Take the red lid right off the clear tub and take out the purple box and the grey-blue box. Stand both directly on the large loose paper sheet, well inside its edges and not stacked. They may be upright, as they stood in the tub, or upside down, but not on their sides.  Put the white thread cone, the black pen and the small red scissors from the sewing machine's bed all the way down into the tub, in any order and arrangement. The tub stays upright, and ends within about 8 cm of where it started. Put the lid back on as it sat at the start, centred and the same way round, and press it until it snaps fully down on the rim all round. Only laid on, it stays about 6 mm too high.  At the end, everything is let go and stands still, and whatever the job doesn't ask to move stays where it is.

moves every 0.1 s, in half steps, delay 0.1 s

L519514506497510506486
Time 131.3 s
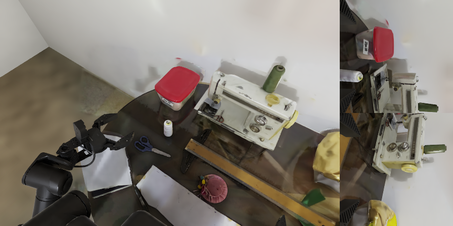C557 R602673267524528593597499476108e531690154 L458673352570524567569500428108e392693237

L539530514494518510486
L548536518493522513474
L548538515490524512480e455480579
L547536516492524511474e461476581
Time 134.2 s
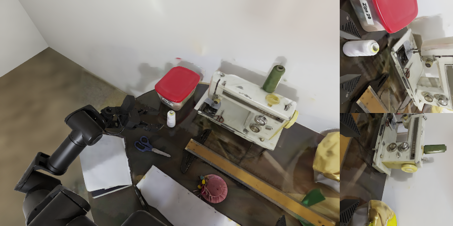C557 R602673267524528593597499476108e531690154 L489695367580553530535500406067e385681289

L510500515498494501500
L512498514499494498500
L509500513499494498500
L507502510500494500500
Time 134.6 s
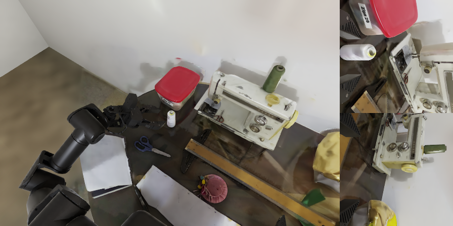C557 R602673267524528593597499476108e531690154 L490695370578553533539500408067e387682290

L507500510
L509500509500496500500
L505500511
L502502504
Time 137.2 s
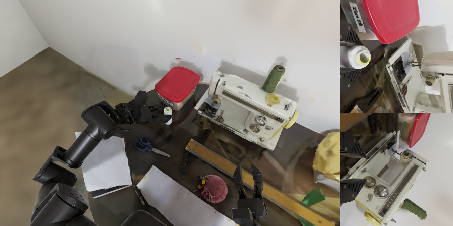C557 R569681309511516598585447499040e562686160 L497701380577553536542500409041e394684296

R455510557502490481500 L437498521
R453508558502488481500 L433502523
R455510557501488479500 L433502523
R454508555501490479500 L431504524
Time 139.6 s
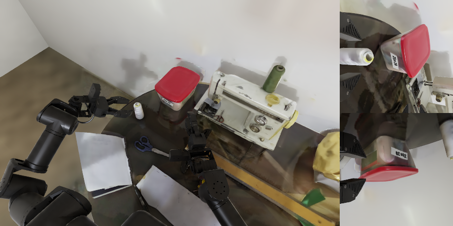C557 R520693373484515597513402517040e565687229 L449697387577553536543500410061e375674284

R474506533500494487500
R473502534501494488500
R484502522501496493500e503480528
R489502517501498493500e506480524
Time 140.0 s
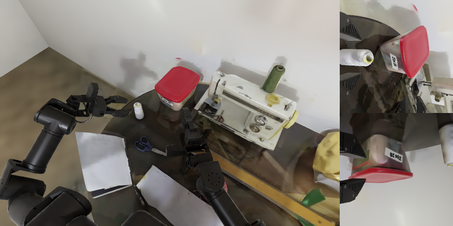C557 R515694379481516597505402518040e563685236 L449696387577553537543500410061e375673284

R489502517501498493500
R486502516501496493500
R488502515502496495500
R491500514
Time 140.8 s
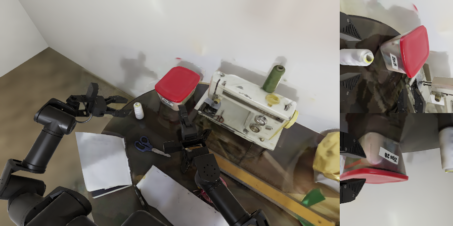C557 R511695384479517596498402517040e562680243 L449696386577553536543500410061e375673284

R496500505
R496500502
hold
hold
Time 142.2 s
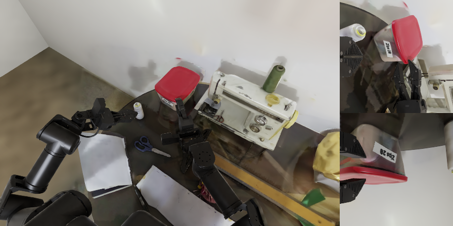C557 R508697395479518596497402517036e555674252 L459695373573549547547514413000e375681269

R498496501501498497469 L562540481512500501500
R502502499500500500488 L561540482510498502500
R502504499500500500488 L562540484510498502500
R502504499500500500488 L564536485512500501500
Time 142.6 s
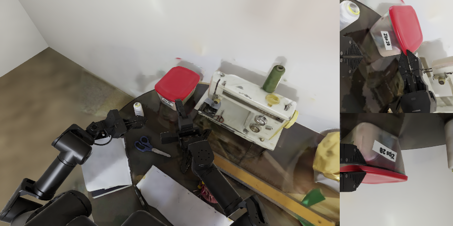C557 R508696395479517596497401517012e556673253 L470703370571546553548523415000e378685266

R500502487 L563538483512500501500
R496500475e523502488 L562540484512500501500
R492498463503500501490e530508480 L562542486512498501500
R489498456504498500490 L561542487512498501500
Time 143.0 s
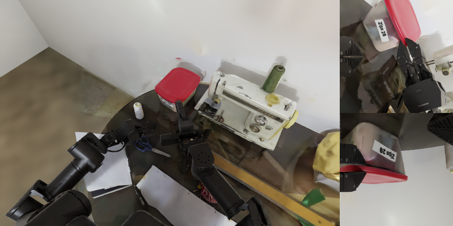C557 R508696392480517596497401517012e558674251 L482711368570542558549532419000e382688265

R487500448507498501490 L563540483512500501500
R487500444508500503490 L562540486512498501500
R486500442506500503490 L539524489
R486500447506498503490 L517508494
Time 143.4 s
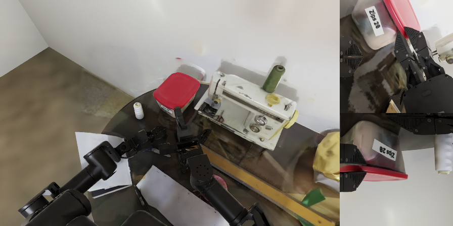C557 R506696382480512597497401512012e563677245 L493718366568538563550539423000e387692265

R491498464 L504496503
R494498471
R494498471503500501490
R493498472
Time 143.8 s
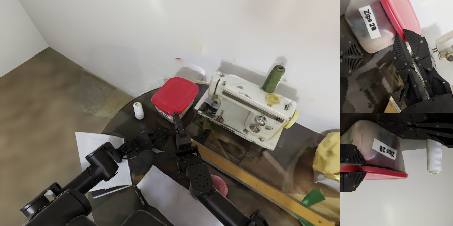C557 R505696374479510597498400510012e566680240 L494719365568538563550539423000e388693265

R493498479503500501490
R494498483
R495498487
R495498487503498501490
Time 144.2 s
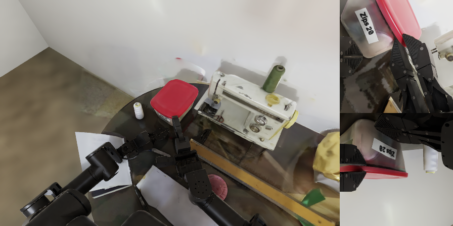C557 R504696370479509597498400508012e567682237 L494719365568537563550539423000e388693265

R497498486
R497498486
R496498488
R496498493
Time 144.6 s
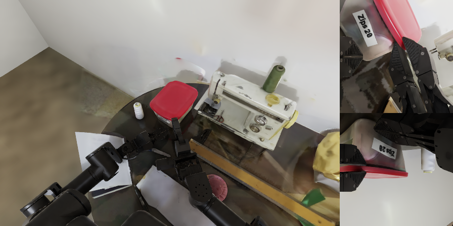C557 R503696368478508597498400507012e567682235 L494719365568537563550539423000e388693265

hold
hold
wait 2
L504500503
L507500505
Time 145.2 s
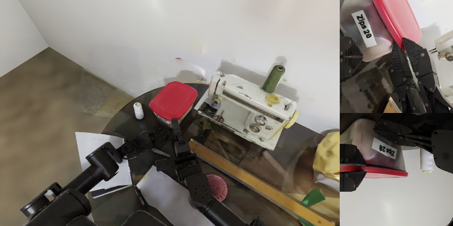C557 R503696367478508597498400507012e568683235 L495718365568537563550539423000e388693265

L510502506
L510504506
L508502507
L507502510
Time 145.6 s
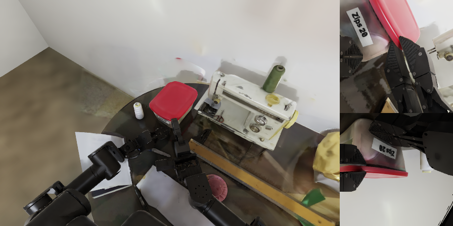C557 R503696367478508597498400507012e568683235 L497718367568537563550539423000e390694267

L504502507
L503504505
L503504505
L505502504
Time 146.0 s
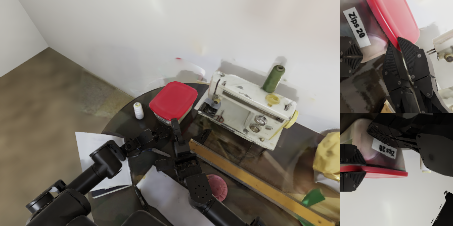C557 R503696367478508597498400507012e568683235 L498718368568537563550539423000e391694268

L505502504
L505504506
L500500500
R500500500 L500500500
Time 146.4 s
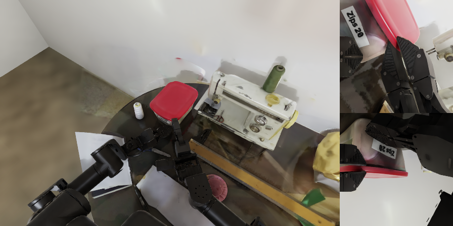C557 R503696367479507597498400507012e568683235 L499718369568537563550539423000e392695269

hold
hold
R500498500 L499500503
R500496500498500501490 L500500504
R500492500496500502490 L501500506
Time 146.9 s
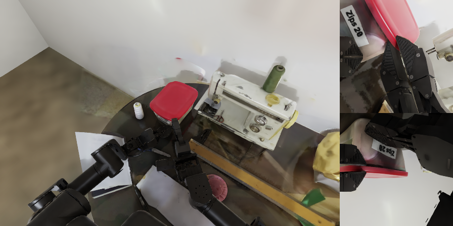C557 R503696367478508597498400508012e568682235 L499718368568537563550539423000e392695269

R499488498495500503490 L501502506
R497484499495500503490 L498502505
R495482498495500503490 L496502505
R492478497495498503490 L496500505
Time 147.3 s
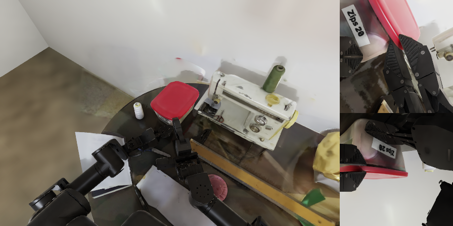C557 R504694367479512597500401512012e569682235 L500718369569537562550539422000e393695270

R492476497494498505490 L496500505
R490472498494498505490 L496500505
R490472498493498504490 L496500505
R493470499493498504490 L495500503
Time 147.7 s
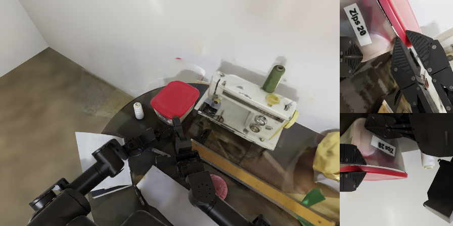C557 R504691367479517596502402518012e570680236 L500719369568537563550539422000e392695270

R502470504491500505490 L493498499
R505472504489500505490 L486498489
R505474504491500505490 L484498481
R504480503 L489500483
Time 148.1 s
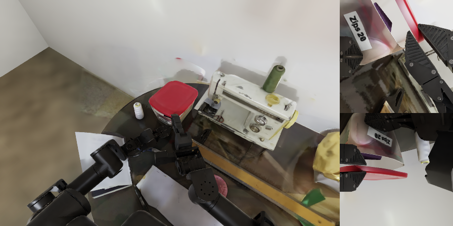C557 R503687367477523594505403525012e571678238 L498718368568537563550539423000e391694268

R504482503 L493502486
R504486503498502501490 L493500486
R504484503 L492502484
R501484502 L493500486
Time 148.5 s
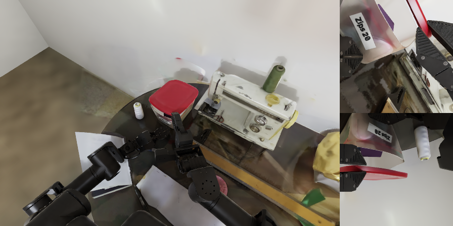C557 R503684367477525594506404527012e571677239 L496718366568537563550539423000e389693266

R502486504498500501490 L494502485
R504486503e507486510 L494500485
R504486503 L495502487
R505492502 L498500492
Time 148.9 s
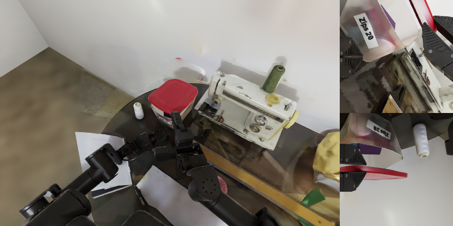C557 R503681367476526594507404528012e572676240 L494718364568537563550539423000e388693264

R505500502 L500502496
R505502502
R504500500 L501502497
R504500500 L500502496
R503500501 L501502497
hold
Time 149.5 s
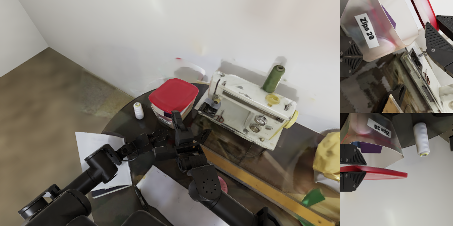C557 R503681367477525594507404528012e572675240 L494718363568537563550539423000e387692263

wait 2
R497482477504500500490 L495492496
R496464453509498500490 L488486495
R492476463504496500490 L489490497
R497488459508496498490 L487490497
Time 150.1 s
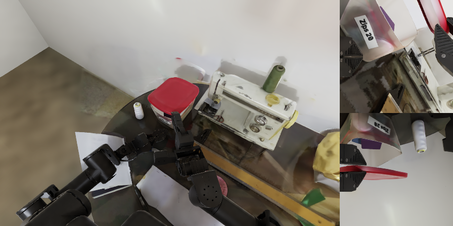C557 R503676362476522595506403524012e575675237 L493717362568537563550539423000e386692263

R498486443517494498490 L487486496
R495494429520492499490 L482484496
R495500429521492496490 L484484495
R497504429521494496490 L483482498499500503500
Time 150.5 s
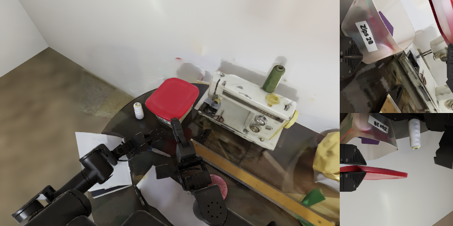C557 R502672351473510596504401511012e580677229 L490714361568537563550539423000e384690262

R503504431519494497490 L481478498498502505500
R514506436512496498490 L479468504497502513514
R524506442508498498490 L480462508496502518508
R536504448 L485448514495504525510
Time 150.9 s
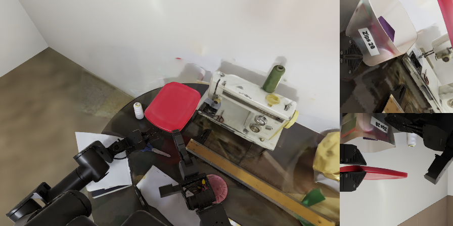C557 R504672338470498595501400499012e585677217 L486710361566544561546540421005e381687265

R544506450500502500490 L483442520493506530505
R553502455e526486433 L485432523496508531511
R553502455498504501490e525482431 L483434524496506531509
R558502455498506501490 L485438523494506532513
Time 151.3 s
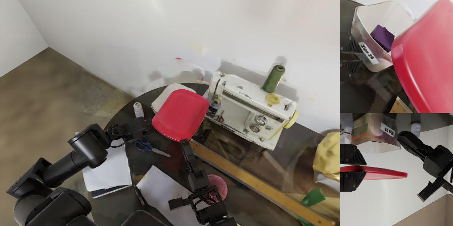C557 R513673328471498596501400498012e591673204 L482701364557562554533543416015e380678285

R553504455 L485438523492508533509
R553504455497504499490 L483444533493508530518
R556504455497506499490 L484448542494508528515
R553502455 L487460549491510527535
